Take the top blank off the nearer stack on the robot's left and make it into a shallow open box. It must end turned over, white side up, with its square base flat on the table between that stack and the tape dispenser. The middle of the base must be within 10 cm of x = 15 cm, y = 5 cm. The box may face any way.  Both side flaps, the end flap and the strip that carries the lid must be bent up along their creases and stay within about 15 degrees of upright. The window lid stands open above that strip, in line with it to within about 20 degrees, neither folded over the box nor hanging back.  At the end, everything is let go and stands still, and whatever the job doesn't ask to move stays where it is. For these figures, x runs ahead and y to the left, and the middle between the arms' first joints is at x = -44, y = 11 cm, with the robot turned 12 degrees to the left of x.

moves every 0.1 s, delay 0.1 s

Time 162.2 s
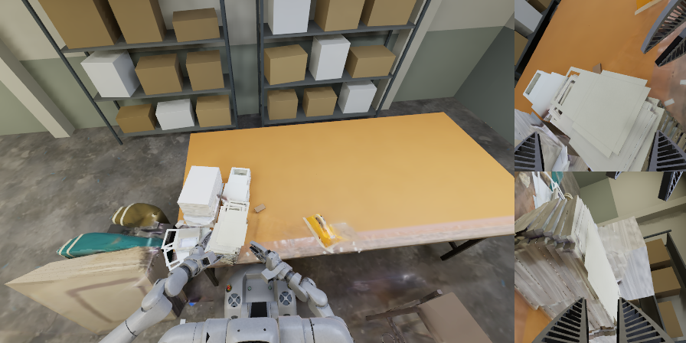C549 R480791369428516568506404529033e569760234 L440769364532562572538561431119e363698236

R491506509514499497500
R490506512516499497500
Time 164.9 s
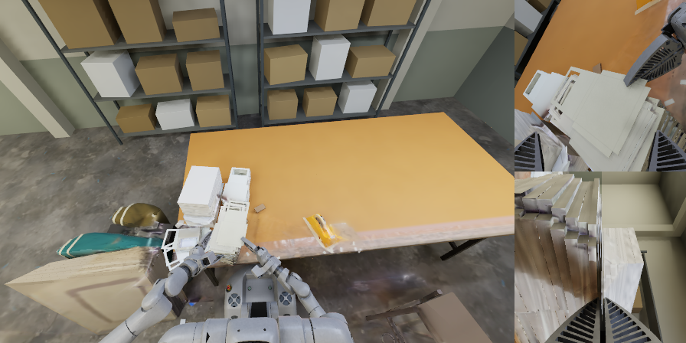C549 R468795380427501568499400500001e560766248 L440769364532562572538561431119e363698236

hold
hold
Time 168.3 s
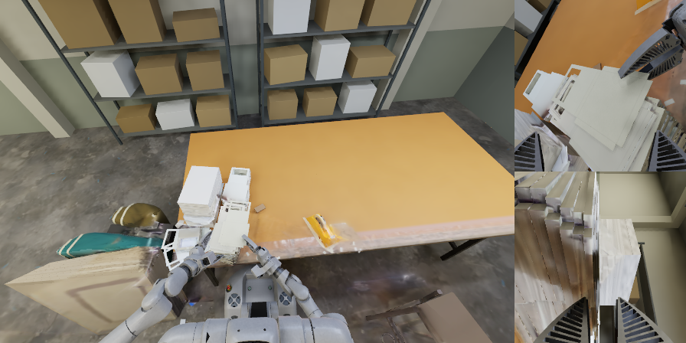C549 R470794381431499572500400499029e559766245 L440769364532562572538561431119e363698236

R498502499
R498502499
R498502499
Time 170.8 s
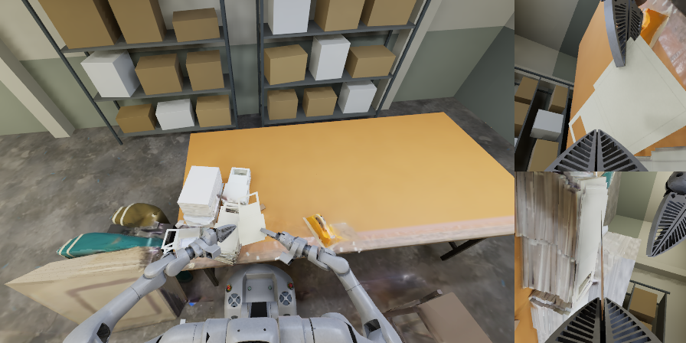C549 R498770382419528551462408489002e595751262 L465764382572532562500589454000e362695266

R523482503503492488499 L515480522511509501500
R527479502503490487499 L520480525513511500500
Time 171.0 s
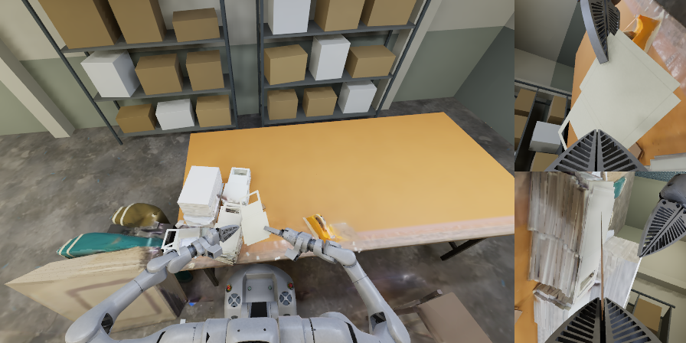C549 R502768382418533547456411486002e600745267 L467765384575531559497590456000e363697271

R522481504503493490499 L517476527513510500500e503551511
R523481505503493489499 L524474531514512499500e510564518
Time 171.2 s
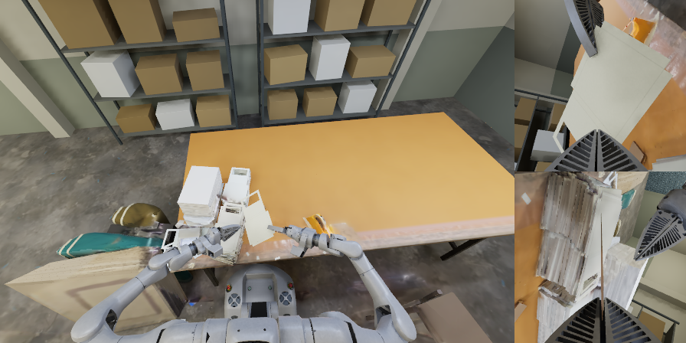C549 R507765383419539544450415482002e604740272 L469765387578529556492592462000e363705274

R527479503502490486499 L529477531514512497500
R522482504502493489499 L520481522510508497500
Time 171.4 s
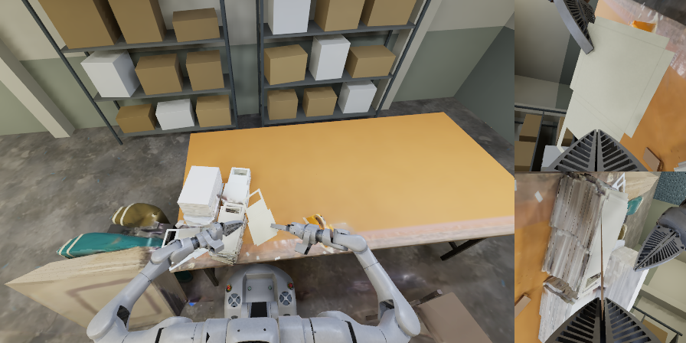C549 R512763383420546538444420478002e607735277 L474764392583524551490595471000e366715278

R520480506503494491499 L520486520508508498500
R518483502502493491499e504482525 L521497519508509500500
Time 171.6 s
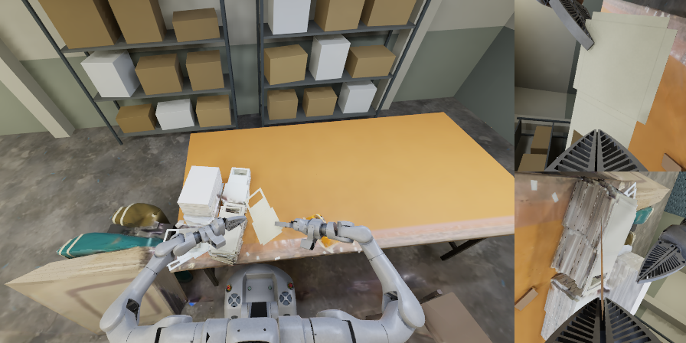C549 R516761384421550536440424475002e609729282 L477762396585522548489596475000e369721284

R519479504503493491499e503482526 L522495520508509499500
R510484503502496495499 L514490513505505498500
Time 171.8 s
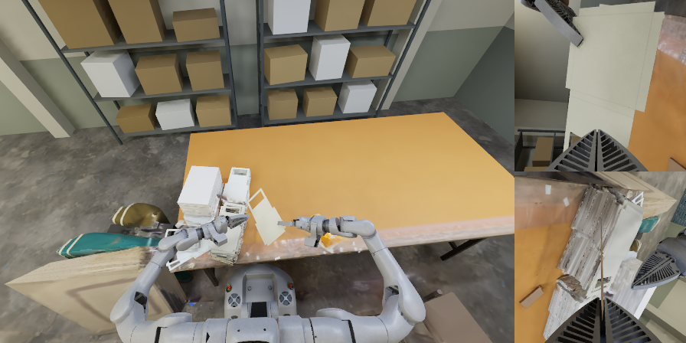C549 R520758384423555533437428472002e610727286 L480763399588520544487597481000e372725289

R504490502 L512493510504503499500
R500495500 L512499508504504500500
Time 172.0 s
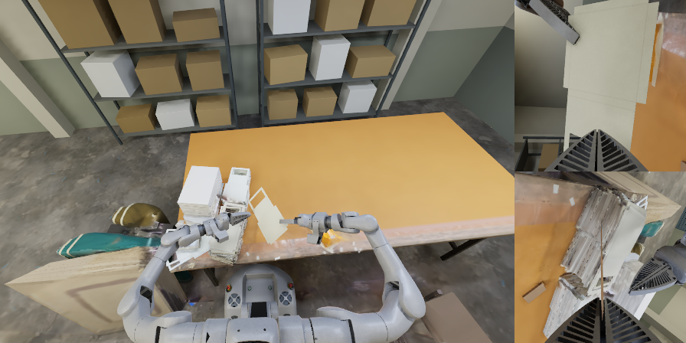C549 R521756385424555533436429470002e610725288 L482762401588519543487598483000e374726293

R500497499 L512499508503504499500
R500497499 L510497507503503499500
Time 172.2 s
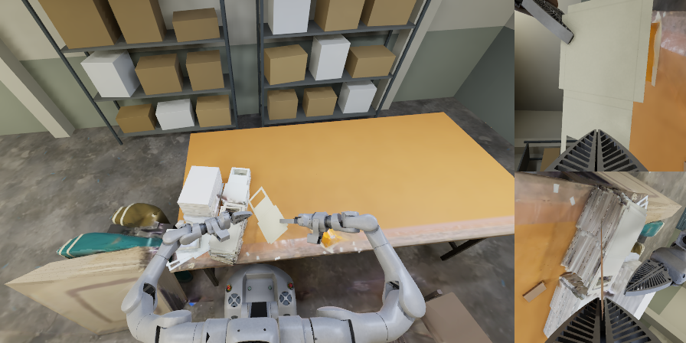C549 R521756385424556533436429470002e610725288 L484763403589518541487598486000e376727296

R499497498 L509498505502503499500
R499497499 L508498504502503499500
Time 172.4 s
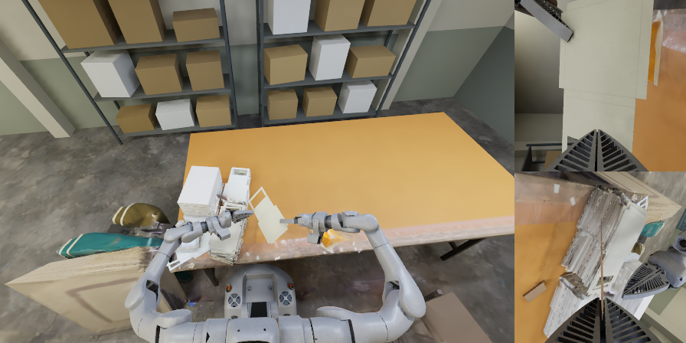C549 R521756385424556533436429470002e610725288 L485764404590517540487598487000e377728298

L507497504
L507498503
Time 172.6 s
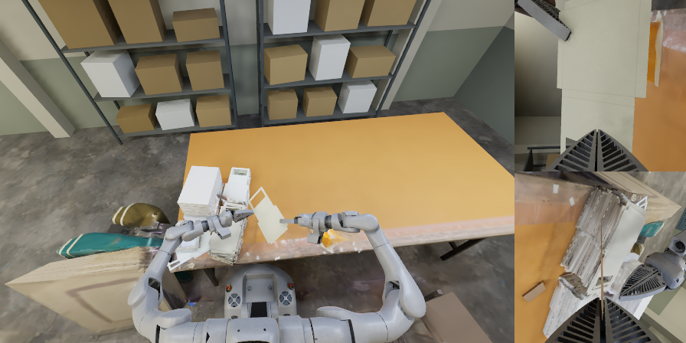C549 R521755385424556533436429470002e610725288 L486764405591517539487598488000e378728300

L507499502502502500500
L507499502502503500500
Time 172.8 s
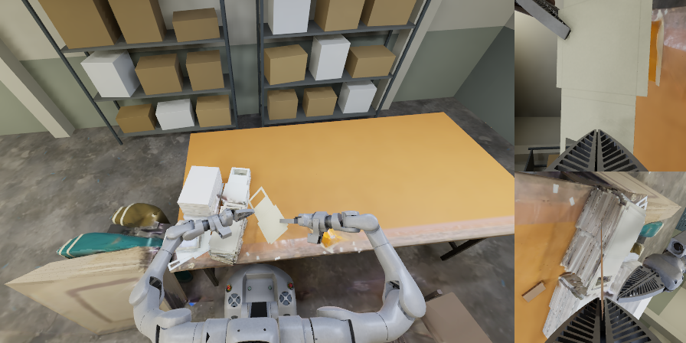C549 R521755385424556533436429470002e610725288 L487764406591517539486598489000e379728301

L506497501
L504497500
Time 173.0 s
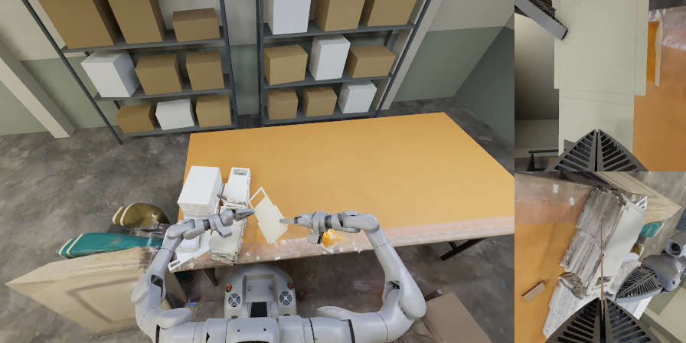C549 R521755385423556533436429470002e610725288 L487764407591517538486599490000e380728303

L503498499
L503498498
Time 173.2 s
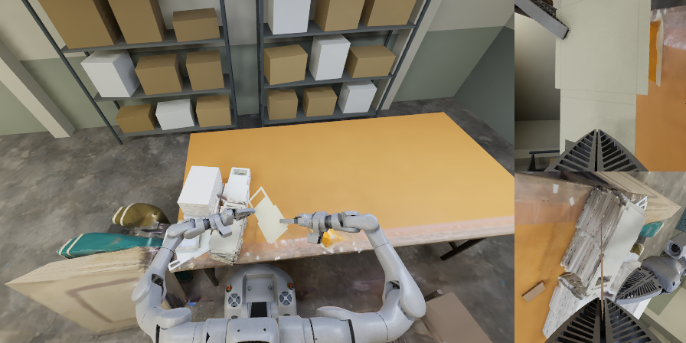C549 R521755385423556533436429470002e610725288 L487764407591516538486599490000e380728303

L503498498
L503498498
L503498499
L502498499
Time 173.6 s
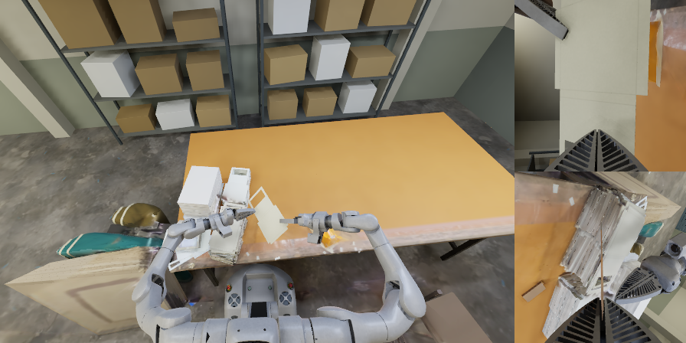C549 R521755385423556533436429470002e610725288 L488764407591516537486599490000e380728303

hold
hold
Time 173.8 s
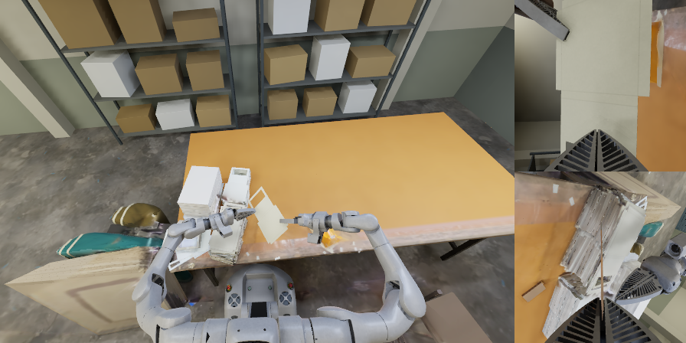C549 R521755385423556533436429470002e610725288 L488764406591516537487599490000e381728303

hold
L508508502
L515516505499499499500
L516518507
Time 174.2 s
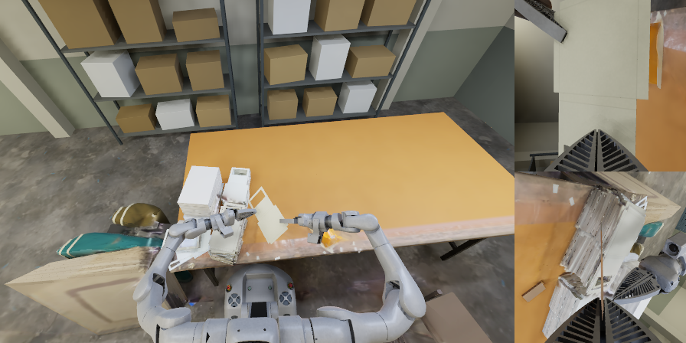C549 R521755385423556533436429470002e610725288 L491767406592516536487599490000e382730304

L514515508
L513513504
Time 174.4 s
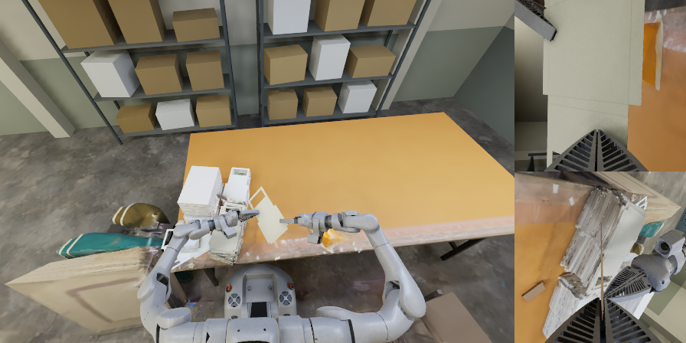C549 R521755385423556533436429470002e610725288 L494770407592516537487599489000e385732306

L513511501
L508508500
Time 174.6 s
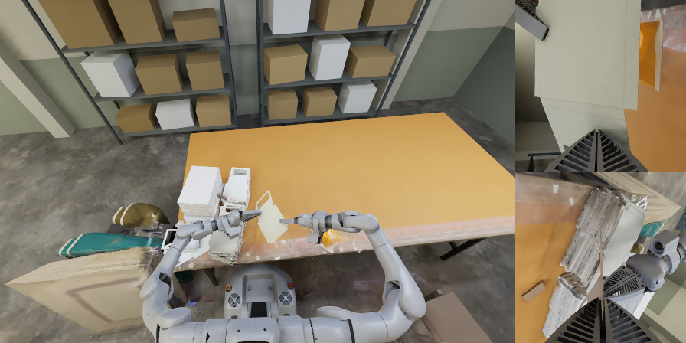C549 R521755385423556533436429470002e610725288 L497771408592515537487599490000e386733306

L507507496
L507506495
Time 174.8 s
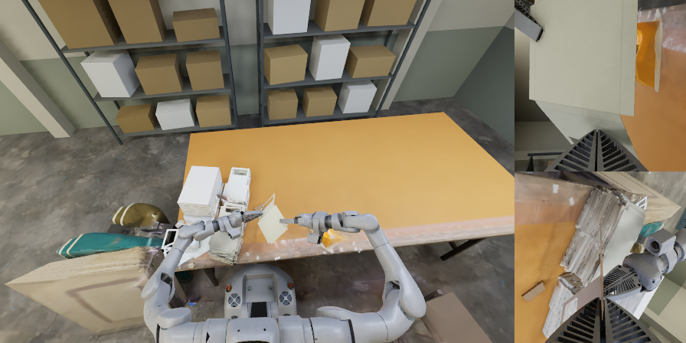C549 R521755385423556533436429470002e610725288 L498772407592515537488599490000e386734306

L507507495
L505506496
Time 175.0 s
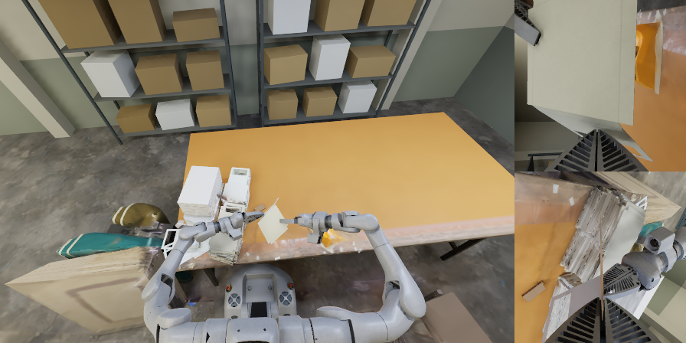C549 R521755385423556533436429470002e610725288 L500773406592515537488599490000e387734305

L503505496
L503505496
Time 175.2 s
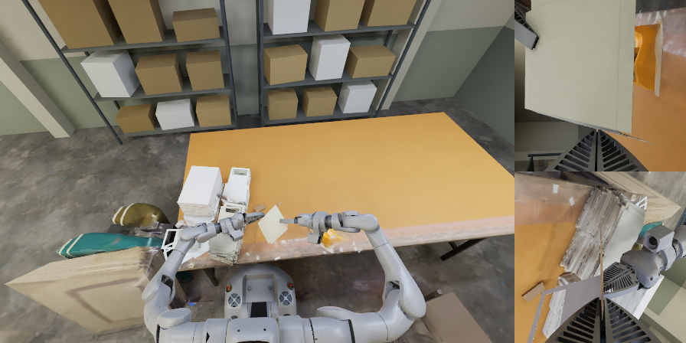C549 R521755385423556533436429470002e610725288 L501773405592515537488599490000e387735305

L501505498
L500504499
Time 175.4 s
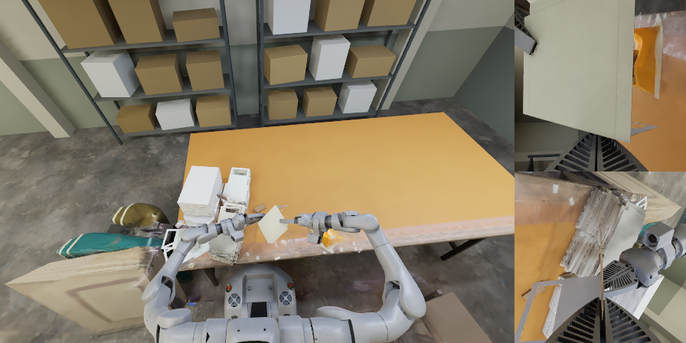C549 R521755385423556533436429470002e610725288 L502774404592515537488599490000e387736304

L500503498
L500503497
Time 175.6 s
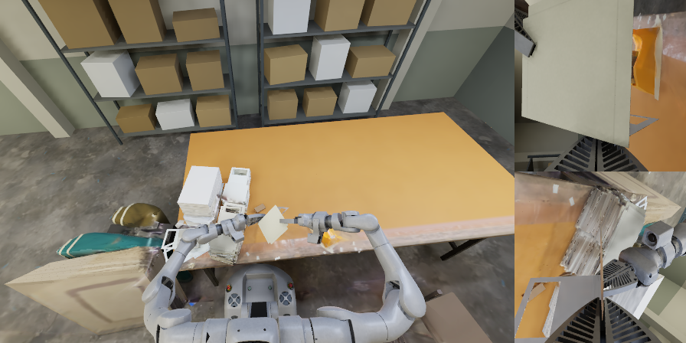C549 R521755385423556533436429470002e610725288 L502774403592515537488599490000e386736303

L499503499
L498503501
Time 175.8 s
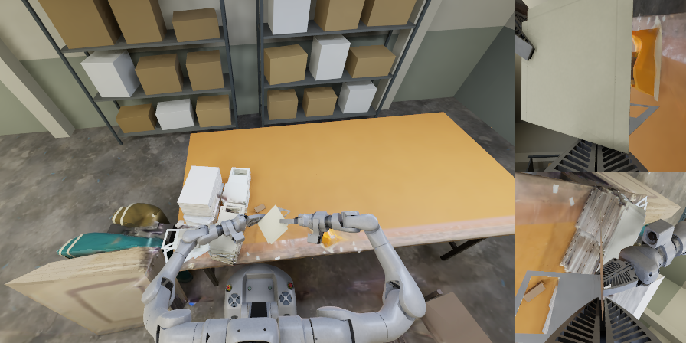C549 R521755385423556532436429470002e610725288 L503774402592515537488599490000e386736303

L497502502
L497502502
